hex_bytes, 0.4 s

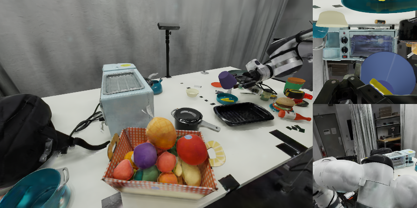R 393 290 657, -95 18 -24, 24 -1 -97, 77. Camera 403, -2 53 85, 100 3 0

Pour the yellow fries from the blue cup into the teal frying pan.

7D97C78F06EEB1B72F942
